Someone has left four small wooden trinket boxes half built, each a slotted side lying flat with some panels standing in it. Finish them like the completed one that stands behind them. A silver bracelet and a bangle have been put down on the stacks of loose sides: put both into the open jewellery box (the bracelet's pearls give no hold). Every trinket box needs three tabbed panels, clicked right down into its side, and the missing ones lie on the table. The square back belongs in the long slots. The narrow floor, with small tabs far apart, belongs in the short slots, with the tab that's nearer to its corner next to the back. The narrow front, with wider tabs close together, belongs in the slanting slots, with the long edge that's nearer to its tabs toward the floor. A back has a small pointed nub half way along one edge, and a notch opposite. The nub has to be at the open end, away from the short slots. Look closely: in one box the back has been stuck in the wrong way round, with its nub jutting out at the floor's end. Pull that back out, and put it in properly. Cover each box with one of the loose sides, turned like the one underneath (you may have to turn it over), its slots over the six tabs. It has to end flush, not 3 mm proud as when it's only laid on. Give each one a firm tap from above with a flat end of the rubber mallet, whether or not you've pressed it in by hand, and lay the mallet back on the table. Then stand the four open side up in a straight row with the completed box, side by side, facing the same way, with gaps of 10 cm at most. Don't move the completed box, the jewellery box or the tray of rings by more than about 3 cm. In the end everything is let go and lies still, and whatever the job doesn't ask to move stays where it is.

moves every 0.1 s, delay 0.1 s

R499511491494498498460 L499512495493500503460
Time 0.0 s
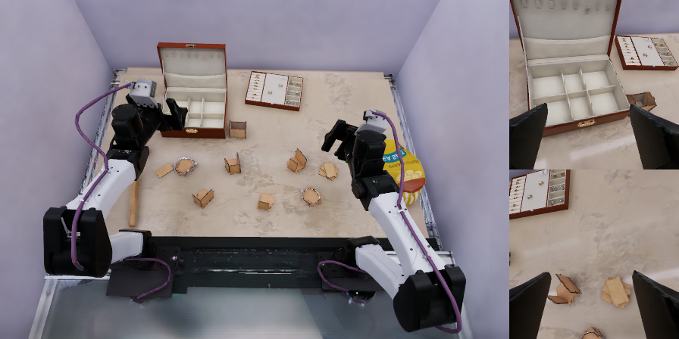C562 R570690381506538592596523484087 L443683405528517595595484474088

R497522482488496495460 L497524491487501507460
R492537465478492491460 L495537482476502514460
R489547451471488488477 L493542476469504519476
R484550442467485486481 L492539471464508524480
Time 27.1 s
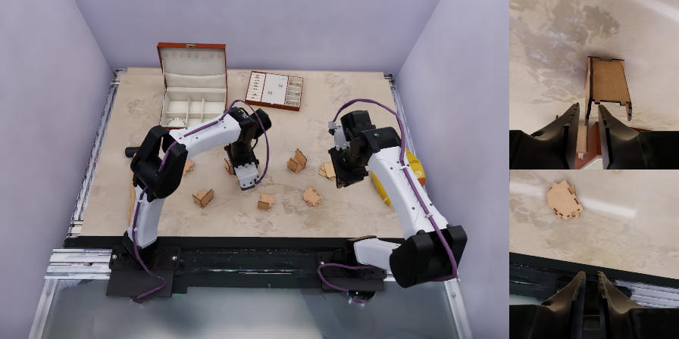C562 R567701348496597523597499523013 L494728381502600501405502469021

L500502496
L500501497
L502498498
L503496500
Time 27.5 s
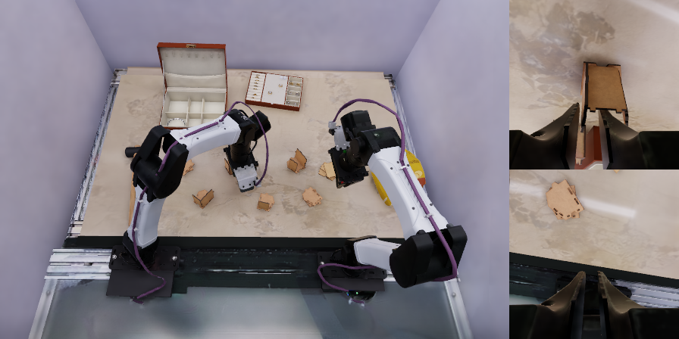C562 R567701348496597523597499523013 L493730380501600500405501469021

L503495500
L502496500
L500497500
hold
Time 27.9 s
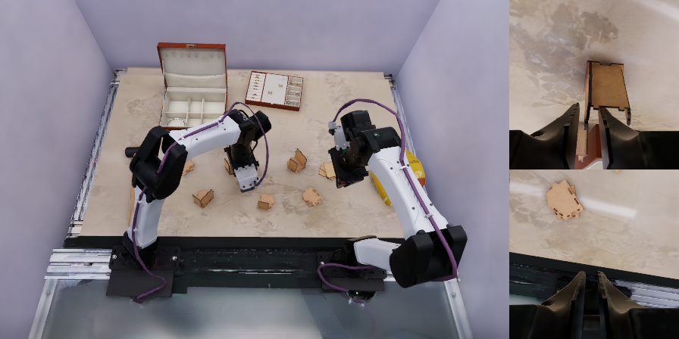C562 R567701348496597523597499523013 L494729380502600501405503469021

hold
L499501500499500501479
L499501500499500501479
L499501500499500501486
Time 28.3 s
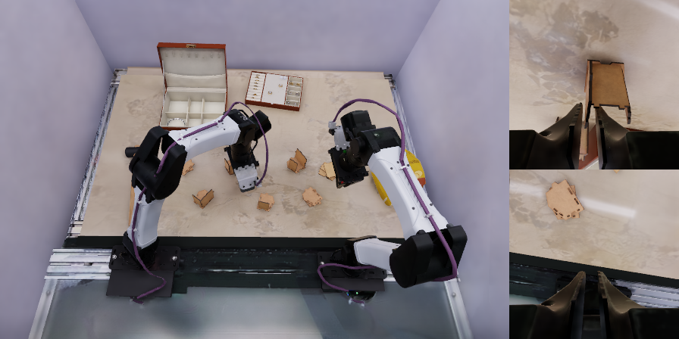C562 R567701348496597523597499523013 L494729380503600501405503470008

hold
hold
hold
hold
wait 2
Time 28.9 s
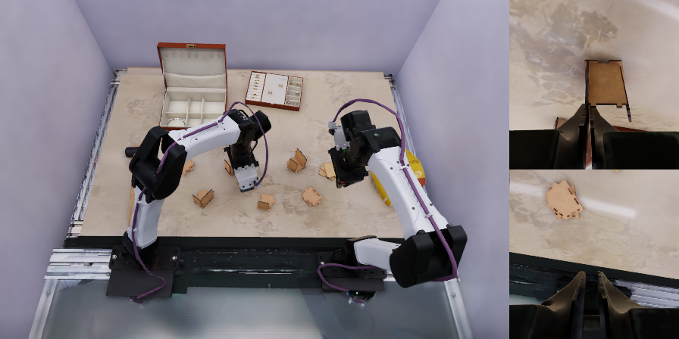C562 R567701348496597523597499523013 L494729380502600501405502470002

hold
hold
L500503500
L500503500
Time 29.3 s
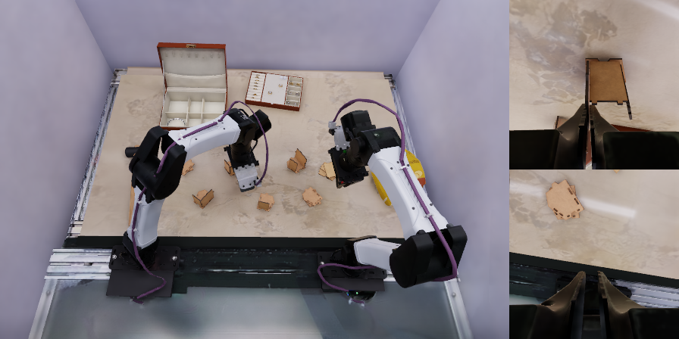C562 R567701348496597523597499523013 L494728380502600501405502470002

L500503500
L500503500
L500502500
L500502500
L500502500
L500502500
L500502500
L500502500
L500502500
L500502500
hold
L500502500
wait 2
L499499499
L497496498499500501498
L497491498
L497486498
L499484499
L500483500501500499498
L500485500
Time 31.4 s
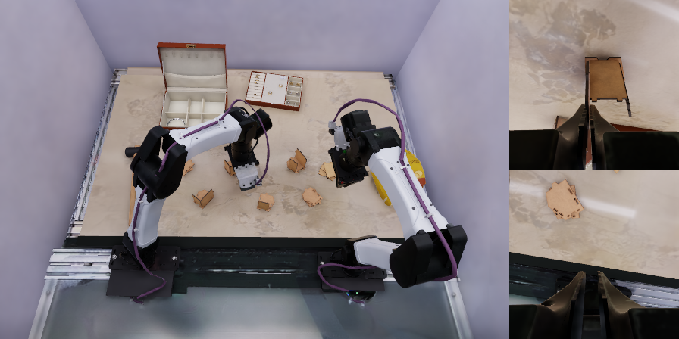C562 R567701348496597523597499523013 L494727380501600500405501470003

L499489499
L498489499
L498489499
L498489499
L498489499
L499489499
L499489500
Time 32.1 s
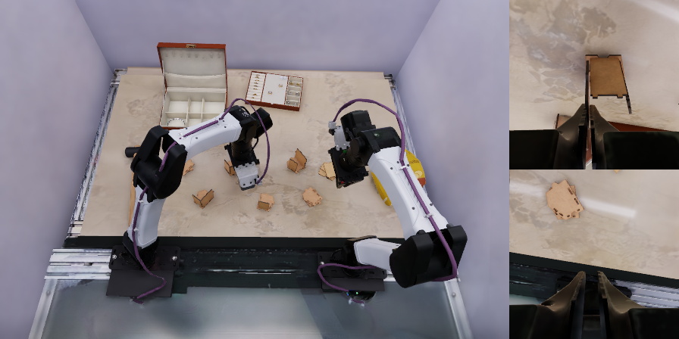C562 R567701348496597523597499523013 L494727380501600499405501470003

L500489501
L501490501
L502491502
L501495502
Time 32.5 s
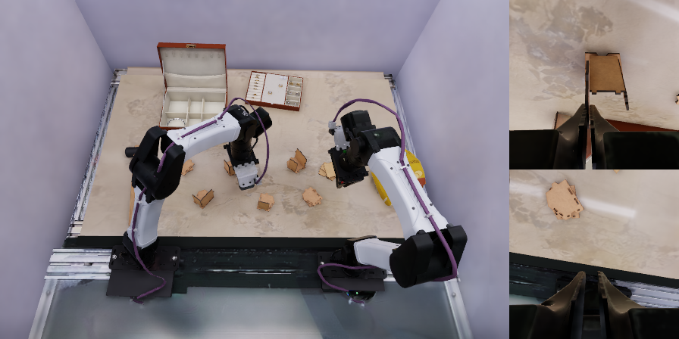C562 R567701348496597523597499523013 L493725380501600500405501470003

hold
L500502500
L500503500
L500503500
L500502500
L500502500
L500502500
L500502500
L500502500
L500502500
L500502500
L500502500
L500502500
R500500499500500500540 L496494496498500502498
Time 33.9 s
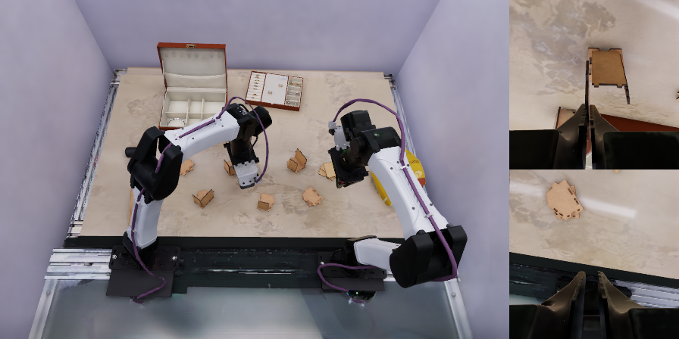C562 R567701348496597523597499523013 L494723380502600501405503470003

R500500500500500500540 L492486493496499504498
R500500500500500500540 L492472492496495504498
R500500500500500500529 L493461493497492503498
R500500499500500500524 L495468496498478502498
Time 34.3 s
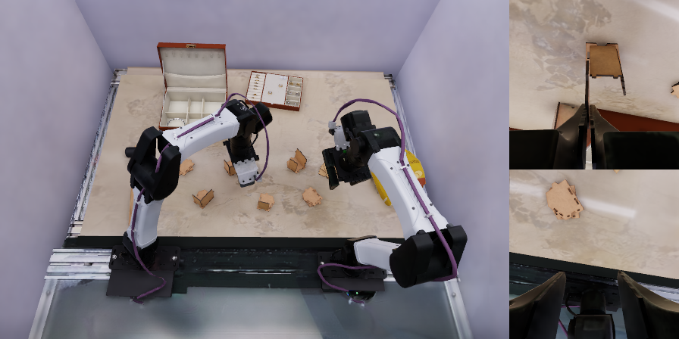C562 R567701348496597523597499523061 L494718380502600500405502469003

R500500500500500500513 L496480496499467501498
R499500500500500501500 L496494495498453502498
R497499500500500502500 L497505494496445503498
R487498506500502510500 L499510493495440504498
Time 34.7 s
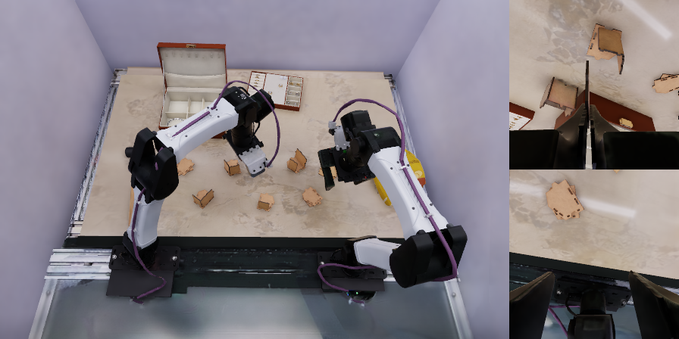C562 R567701348495597523597499523080 L494709382504600503418505443003

R477497513500504517500 L500510492496438504498
R461494529499510532500 L500507492497437503498
R450491543498516543500 L501506492497437503498
R445489555496519551500 L501505493497437503498
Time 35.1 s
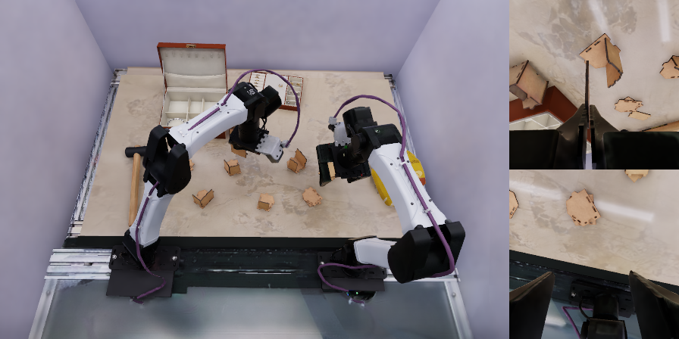C562 R561700351481596523597515518080 L494711382502600502461503408003

R443487560494520554500 L501506495497437503498
R449487557494517549500 L501507495497436503498
R455488552494514544500 L500507497497436503498
R465490541495510535500 L500506499498435502498
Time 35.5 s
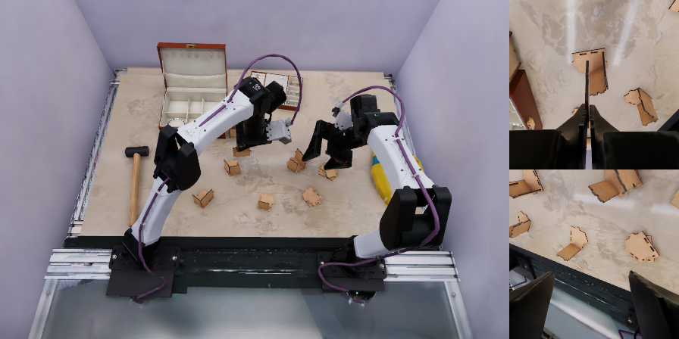C562 R548701367447582523583555495080 L495711382501600502515502401003

R472491534496508529500 L501506500498435502498
R480493525496505521500 L503507501498435502498
R485495518497504516500 L505507503498436501498
R491497511497502511500 L505508504498436501498
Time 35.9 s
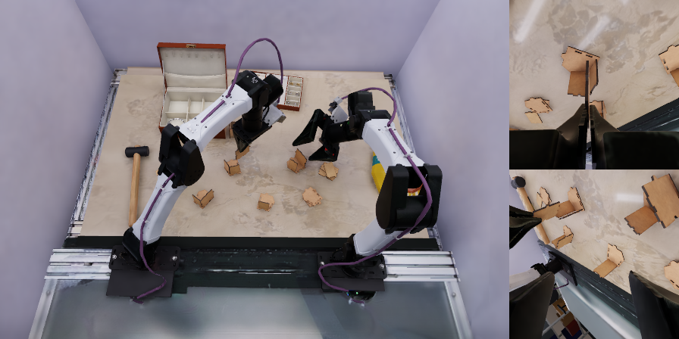C562 R540702376431569524567572484080 L496711382500600502568502426003

R494498508498502508500 L505508504498436501498
R496498504499501506500 L505507506499437501498
R497498503500500505500 L506507507500438501498
R498498502500500504500 L505508508500445500498
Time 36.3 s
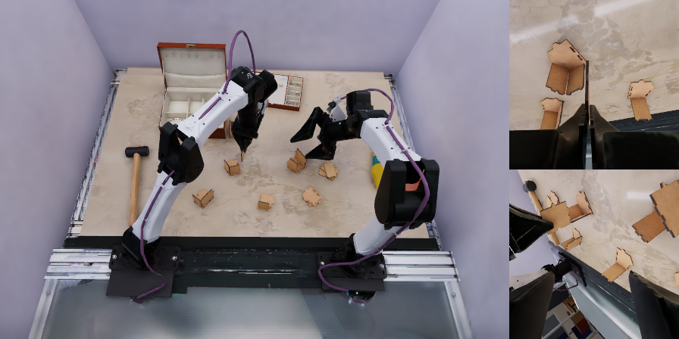C562 R539702379429566525563575481080 L497712382499600501597501475003

R498499501500499504500 L503508507500451500498
R498499500499499504500 L503511509502464499498
R499499500499499504500 L504511511505474497498
R499499500499500503500 L503509509505485497498
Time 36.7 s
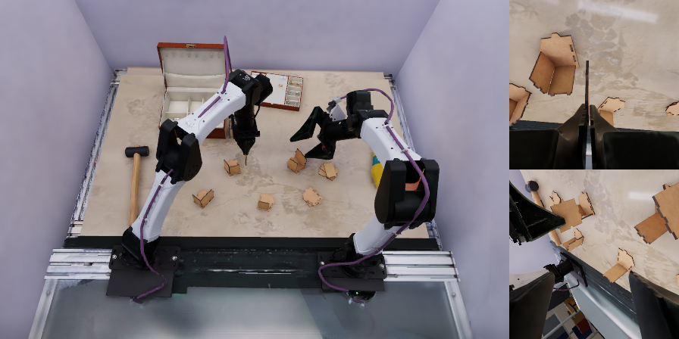C562 R539701379428565525562576482080 L497718382496600496599505517003

L501509507505492498498
L500505506504496498498
L497503503503497500498
L497498503503498499498
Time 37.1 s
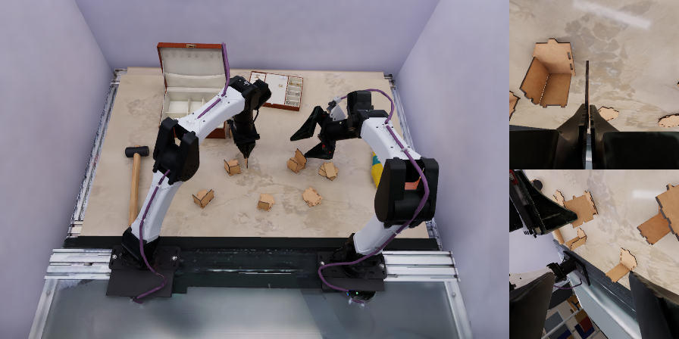C562 R538701379426563524560578481080 L497723381496600496597505524003

L497494504504498499498
L498492505504498499498
L498492505504498499498
L498492505504498499498
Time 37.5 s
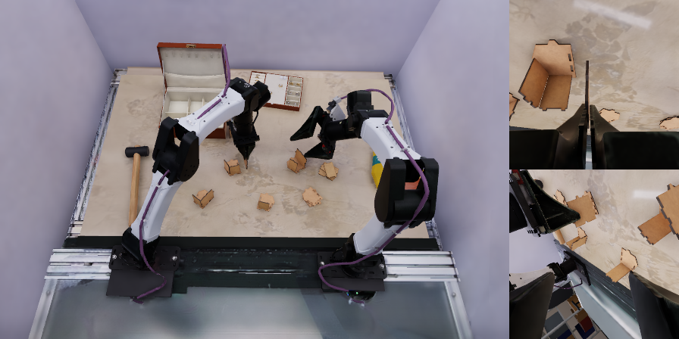C562 R538701379426563524560578481080 L497724381496600496597505524003

L498492505504498499498
L498493504503498499498
L498495503
L498499502
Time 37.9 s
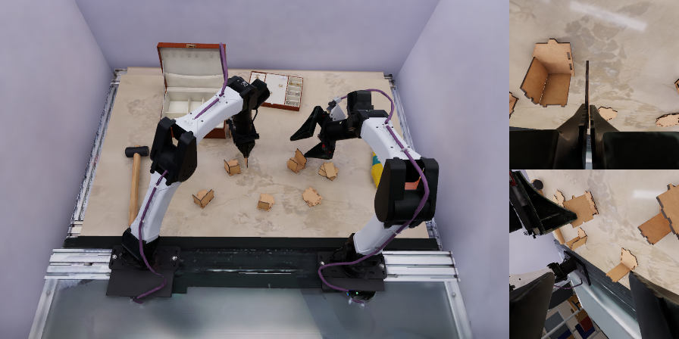C562 R538701379426563524560578481080 L497721382498600498597502525003

L499503500
L499504500
L499503499
L500503500
L500503500
L500503500
L500503500
L500502500
L500502500
L500502500
L500502500
L500502500
L500502500
L499502500
L500502500
L500502500
L498503500
L496503501
L491504500500500499498
L486505499
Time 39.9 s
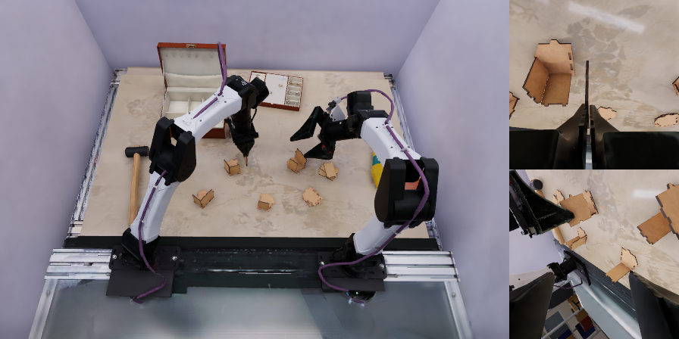C562 R538701379426563524560578481080 L496721382498600499596502526003

L483505499
L486495502502500497498
L492487505504501495498
L496486504504501494498
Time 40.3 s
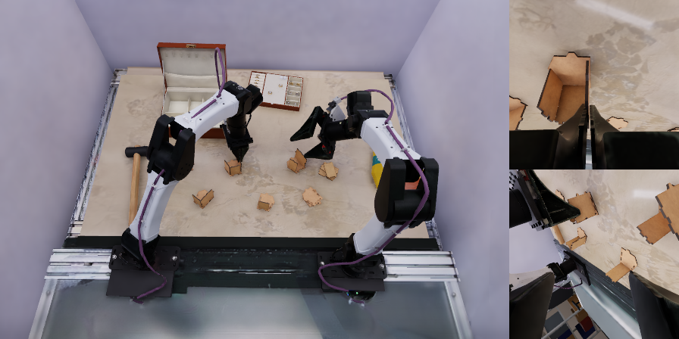C562 R538701379426563524560578481080 L491727381495600494596507528003

L498490502504502495498
L499493500503502496498
L501493500502501496498
L501495500502501496498
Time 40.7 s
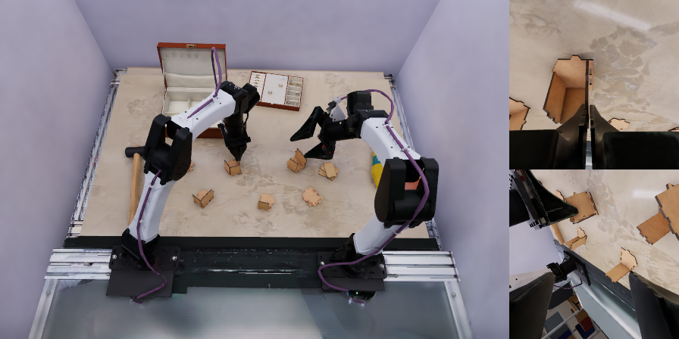C562 R538701379426563524560578481080 L490727381496600495596505527003

L501495501502501496498
L501495501502501497498
L501493501502501497498
L501493501502501497498
